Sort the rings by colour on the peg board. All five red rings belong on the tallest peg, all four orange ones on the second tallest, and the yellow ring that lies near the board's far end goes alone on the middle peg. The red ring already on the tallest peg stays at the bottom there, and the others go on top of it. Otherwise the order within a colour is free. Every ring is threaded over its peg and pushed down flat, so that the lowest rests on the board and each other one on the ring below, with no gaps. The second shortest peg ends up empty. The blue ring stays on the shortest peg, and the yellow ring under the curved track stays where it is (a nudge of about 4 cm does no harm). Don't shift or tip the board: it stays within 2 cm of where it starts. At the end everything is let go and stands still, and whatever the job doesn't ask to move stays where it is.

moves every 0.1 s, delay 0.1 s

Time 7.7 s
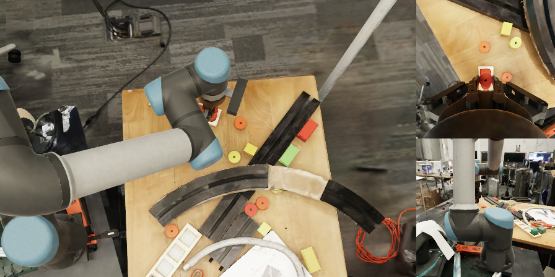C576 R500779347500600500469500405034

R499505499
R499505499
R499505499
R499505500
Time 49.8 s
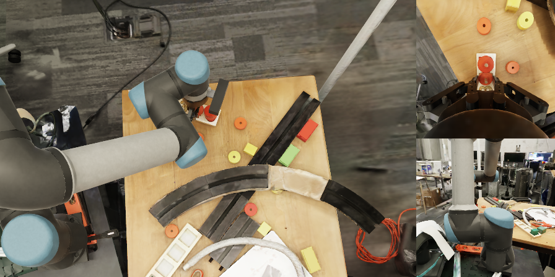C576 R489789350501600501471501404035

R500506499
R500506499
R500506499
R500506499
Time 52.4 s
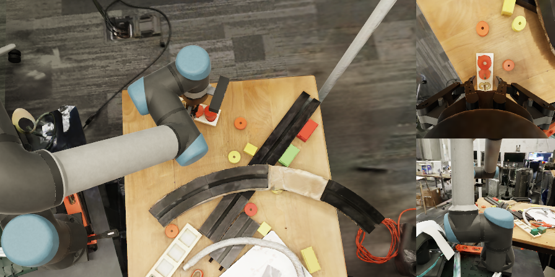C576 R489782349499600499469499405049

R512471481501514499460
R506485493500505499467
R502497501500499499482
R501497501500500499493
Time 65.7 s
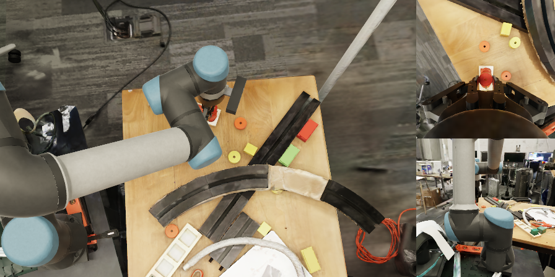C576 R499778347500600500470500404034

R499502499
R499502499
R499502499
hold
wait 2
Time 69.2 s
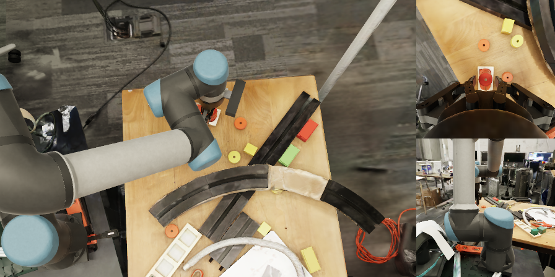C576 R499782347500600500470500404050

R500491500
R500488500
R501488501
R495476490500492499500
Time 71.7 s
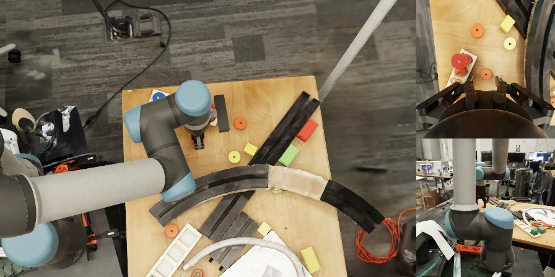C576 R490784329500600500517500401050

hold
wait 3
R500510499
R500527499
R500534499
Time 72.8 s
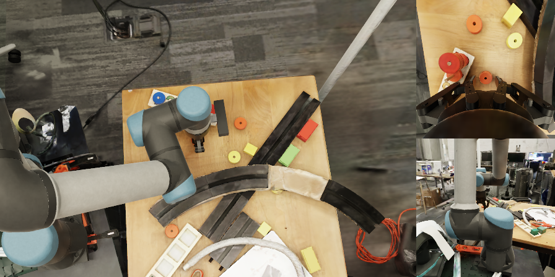C576 R490792329500600500516500401050

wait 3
R500505500
R500509500
R500509500
R500507500
R500504500
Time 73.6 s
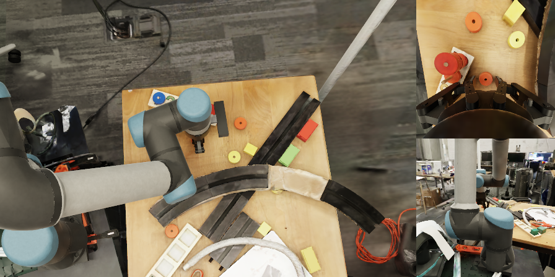C576 R490795329500600500516500401050

R499503499
hold
hold
R500500500500500500460
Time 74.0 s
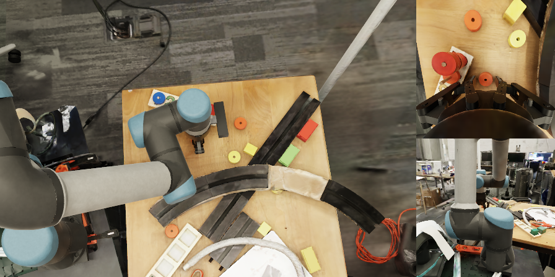C576 R490795329500600500516500401050

R500500500500500500460
R500499500500500500460
R500499500500500500464
R500499500500500500464
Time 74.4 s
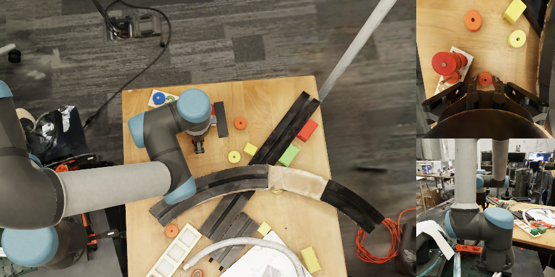C576 R490795329500600500516500401037

R500498500501500500464
R500491500
R500484500
R501464500
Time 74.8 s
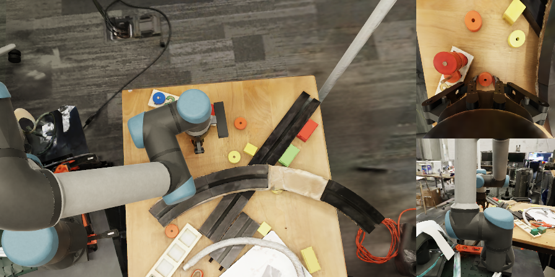C576 R490794329500600500516500401037

R501447500
R502442515500508499490
R502448529500516499490
R502470525500513499490
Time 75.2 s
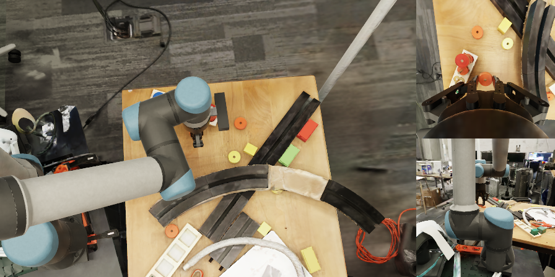C576 R490777331500600500511500401037

R501486511500505500490
hold
R501498501
hold
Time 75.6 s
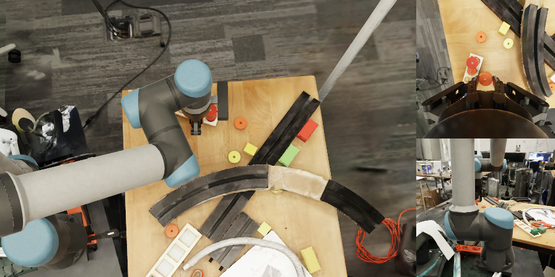C576 R490772336500600500503500400037

hold
R500500503500502500490
R500504511500508500490
R500510521500515500490
R500514529500519500490
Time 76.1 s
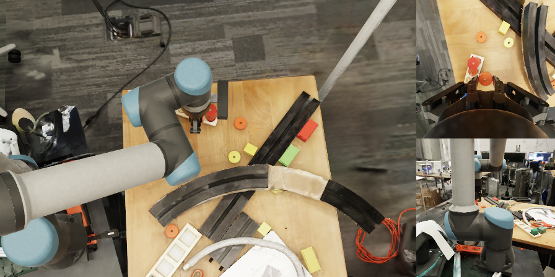C576 R490773338500600500497500400037

R499516531500520500490
R498514528500518500490
R498511519500513500490
R499505509500506500490
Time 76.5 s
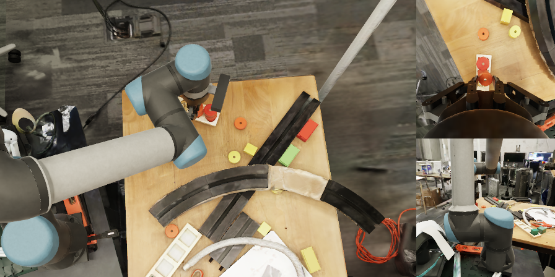C576 R489778348500600500474500404037

R500502503
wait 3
R501504501
R500508501
R501509500
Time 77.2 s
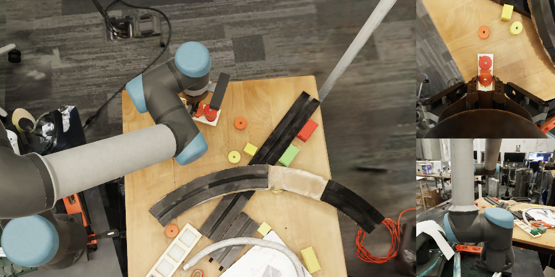C576 R489779350500600500470500404037

R500509499
R500507499
R499506499
R499504498
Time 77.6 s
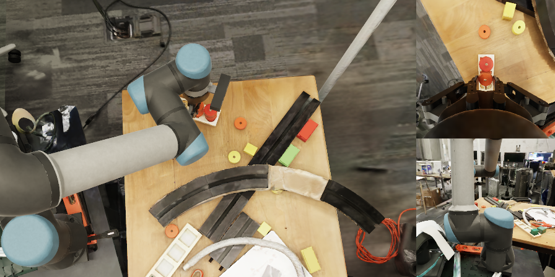C576 R490781350500600500471500404037

R499504498
R498504498
R498505499
R498505498
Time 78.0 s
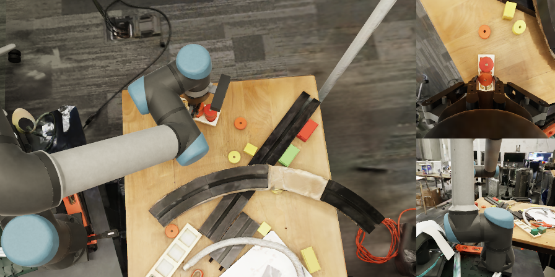C576 R490782350500600500471500404037

R498505498
R498504498
R499504499
R499505499
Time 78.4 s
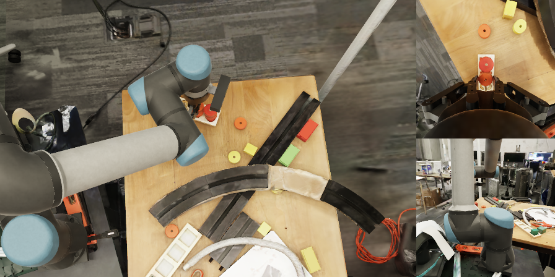C576 R490783350500600500471500404037

R499505499
R498506499
R498507498
R498508498
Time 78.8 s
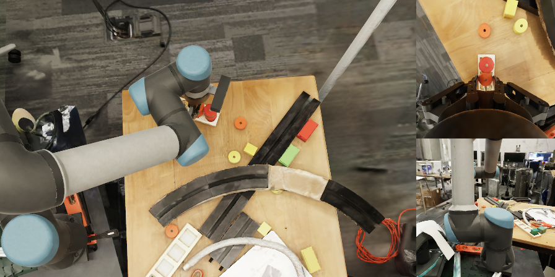C576 R490784350500600500471500404037

R498507498
R498507499
R498506498
R498506498
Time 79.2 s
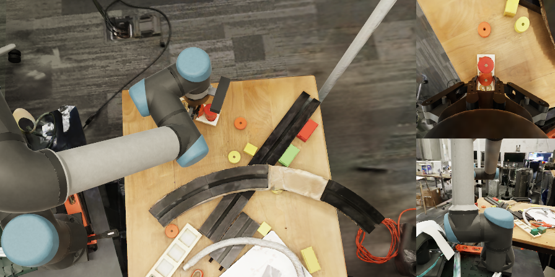C576 R490786350500600500471500404037

R498506498
R499506499
R499506499
R498505498
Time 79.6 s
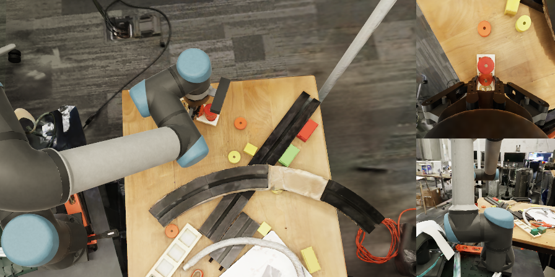C576 R490787350500600500471500404037

R498505498
R498505498
R499505499
R498505499
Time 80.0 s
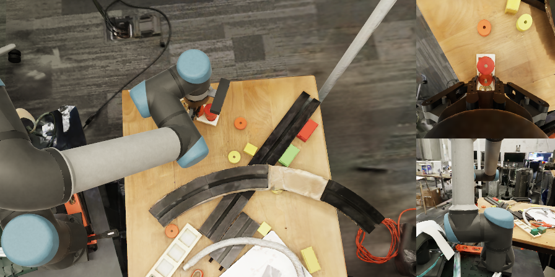C576 R490788350500600500471500404037

R498505498
R498504498
R499504498
R499504499
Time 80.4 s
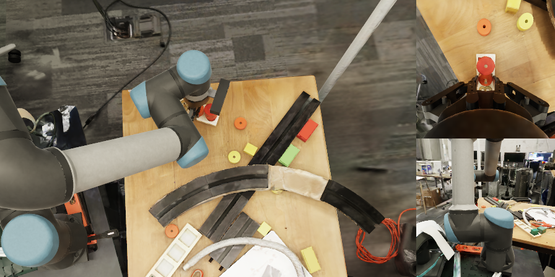C576 R490789350500600500471500404037

R498504499
R498502498
R499502498
R499502498
R499502499
R499501499
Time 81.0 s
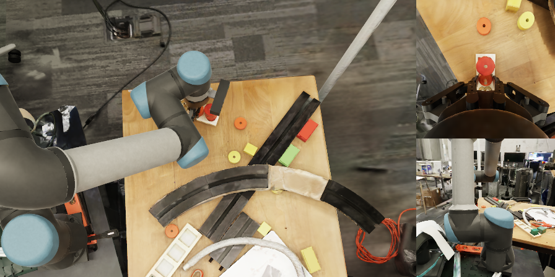C576 R490790350500600500471500404037

hold
R499500499500500500514
R499500499500500500514
R499500499500500500514
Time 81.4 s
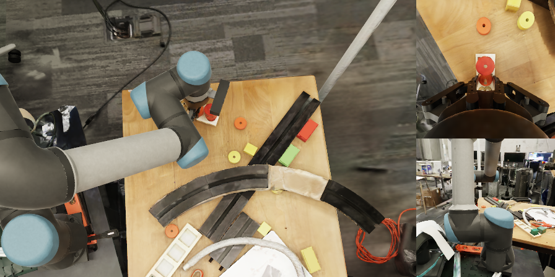C576 R490790350500600500470500404039

R500499500500500500508
R500494500
R500490500
R501474500
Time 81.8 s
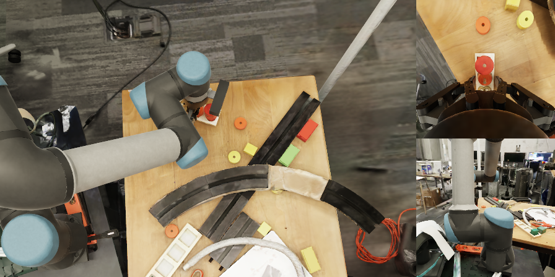C576 R489789349499600500470500404050

R502462501
R515454498
R527455495
R524471495
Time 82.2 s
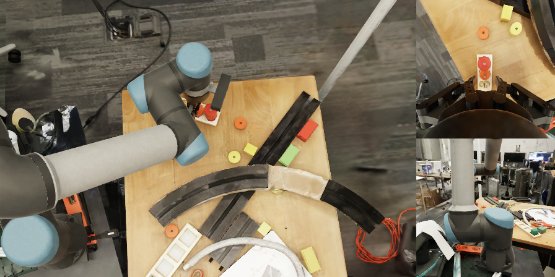C576 R491777349499600500471500404050

R511486498
R502498501
R502498501
R501498501
R501498501
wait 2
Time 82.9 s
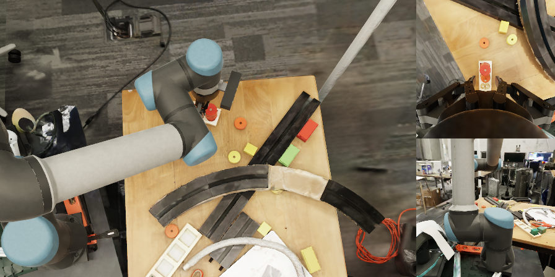C576 R496772348500600500470500404050

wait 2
R517510497
R554533489
R585556478
R578555476
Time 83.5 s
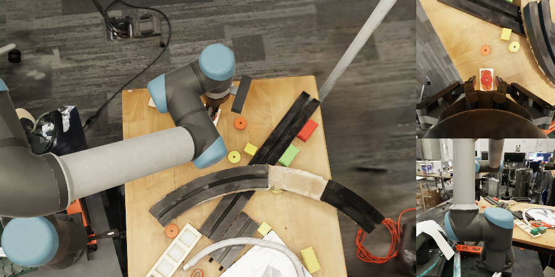C576 R507778346500600500471500404050

R541532485
R511510495
hold
hold
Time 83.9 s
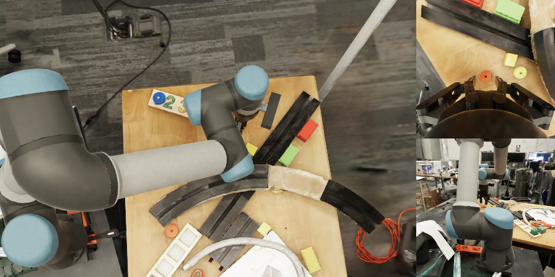C576 R522789341500600500470500404050

hold
R499507500
R499513500
R499518500
R499514500
R498510499
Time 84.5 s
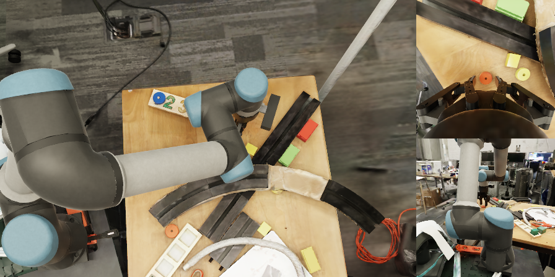C576 R522793341500600500471501404050

R498507499
R498506499
R498505500
R498503499
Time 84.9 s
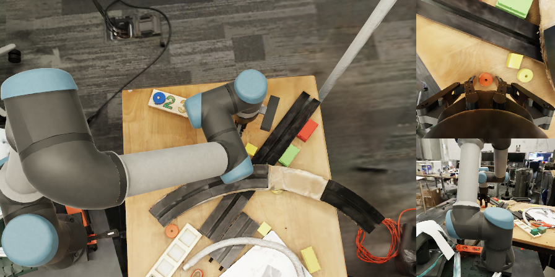C576 R522795341500600500471501404050

R498503499
R498502499499500500460
R498502500499500500460
R498501500500500500460
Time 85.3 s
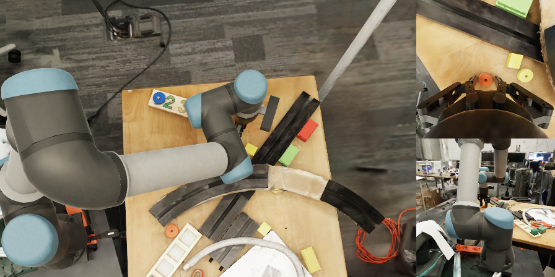C576 R522795341500600500470500404041

R499500500500500501466
R498499500500500501466
R499498500500500500466
R500491500
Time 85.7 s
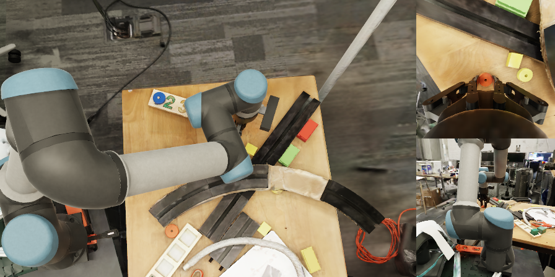C576 R522795341500600500470500404034

R500484500
R500463500
R500446501
R488440505
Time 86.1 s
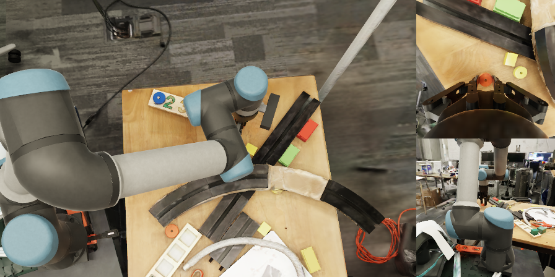C576 R522788341500600500470499404034

R474446508
R478468507
R491485503
R500498501
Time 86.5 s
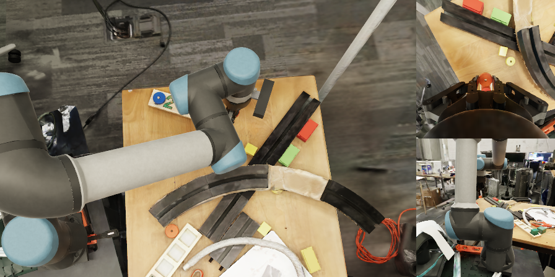C576 R515772343500600500470500404034

R500498500
R500498500
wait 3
R485503506
R450514518
R418523525
R422521520
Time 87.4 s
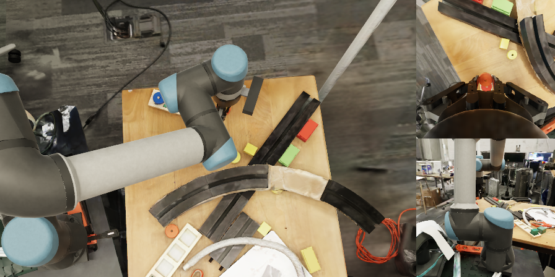C576 R505775346500600500470500404034

R458510509
R489503502
hold
hold
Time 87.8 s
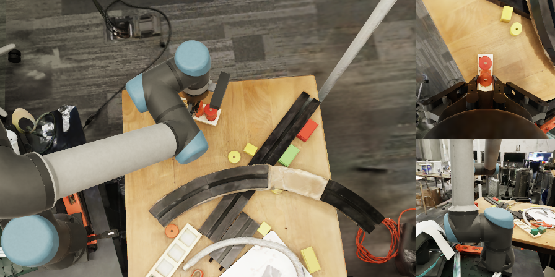C576 R490778350500600500470500404034

hold
R500504500
R500507501
R500507501
R501508500
R501508499
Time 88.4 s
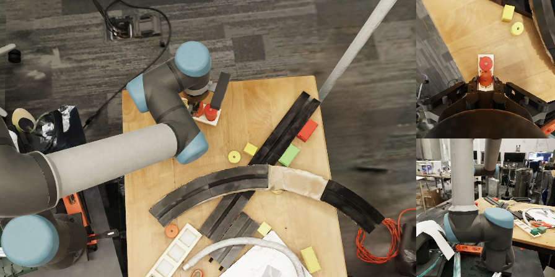C576 R490780350501600500470500404034

R500508499
R500505499
R499504499
R500504499
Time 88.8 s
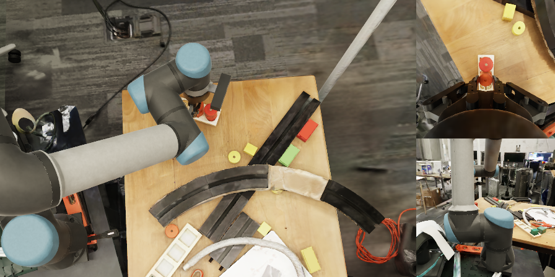C576 R490781350501600500470500404034

R500505499
R500505499
R499504500
R499504500
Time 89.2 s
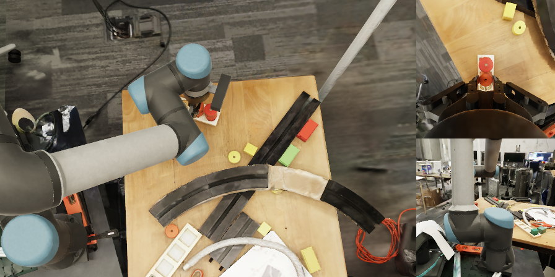C576 R490782350501600500470500404034

R500504499
R500505499
R499505499
R499505499
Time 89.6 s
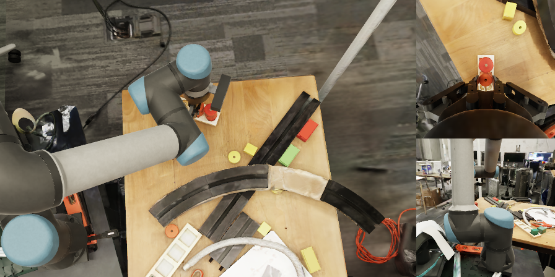C576 R490783350501600500470500404034

R499505499
R499505500
R499506500
R499505500
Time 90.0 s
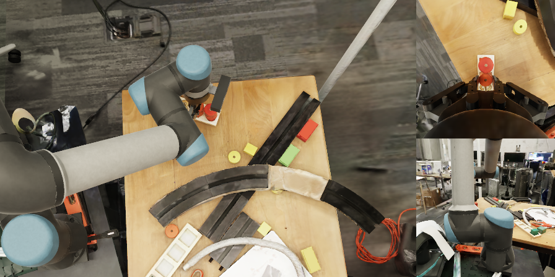C576 R490784350501600500470500404034

R499505499
R499505499
R499506499
R499506500
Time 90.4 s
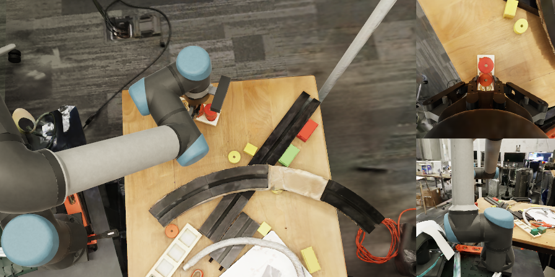C576 R490785350501600500470500404034

R499505500
R499505499
R499505499
R499506499
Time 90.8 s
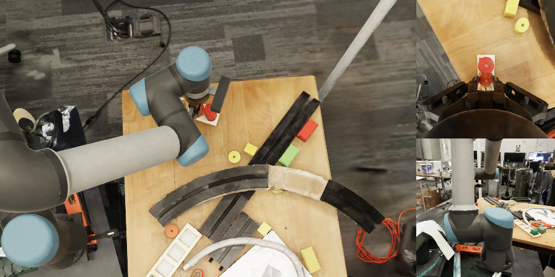C576 R490786350501600500470500404034

R500506500
R499505499
R499503499
R499502499
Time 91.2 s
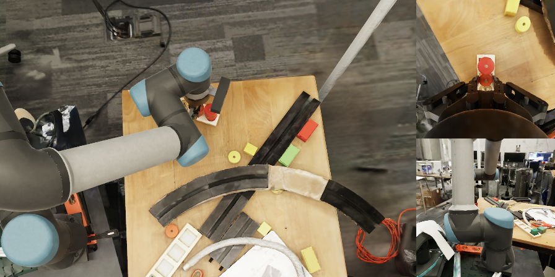C576 R490787350501600500470500404034

hold
hold
R500501500500499501521
R500501500500499501521
R500501500500500500521
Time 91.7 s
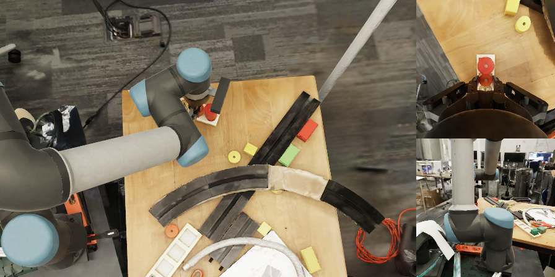C576 R490787350500600500471500404038

R500500500500501500514
R500495500
R500490500
R501479501
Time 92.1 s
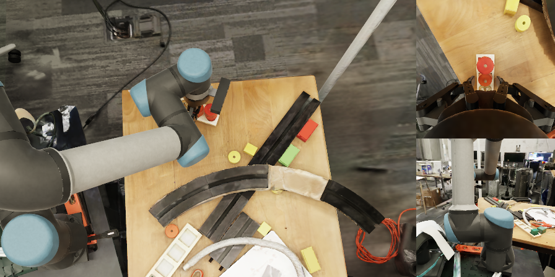C576 R490787350499600500470499404055

R501472501
R499462488500508499493
R496459475500516499493
R498470479501514499494
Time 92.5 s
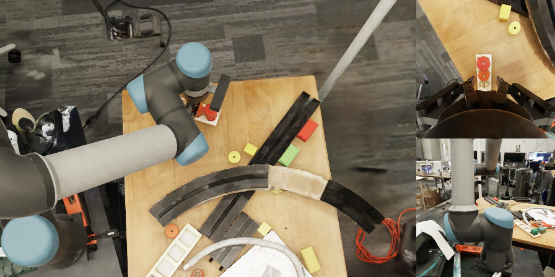C576 R489777347499600499465499406051

R499486492501505499500
R501498501
hold
hold
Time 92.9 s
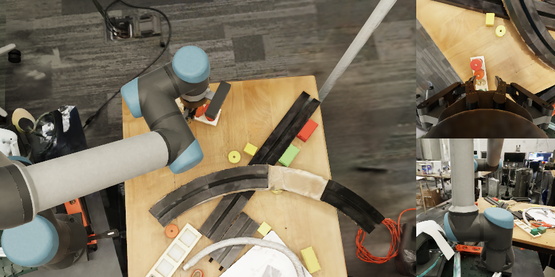C576 R489772343500600500458500409048

hold
R502499493500501500500
R506501474500503500500
R511504446500506500500
R511508420500509500500
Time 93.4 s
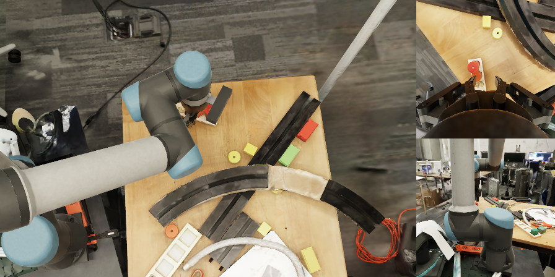C576 R490772338500600500456500410048

R506511403500511500500
R497514394500512500500
R486517392500513500500
R475519398500514500500
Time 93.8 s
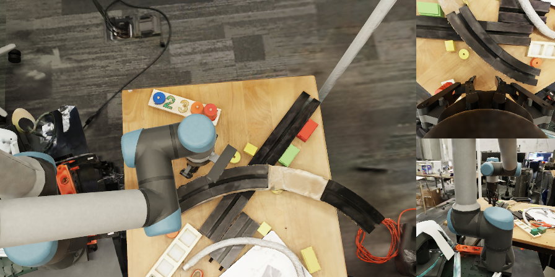C576 R492777303500600500444500417048

R466521410500513500500
R462520426500512499500
R464519442500510499500
R470515459500508500500
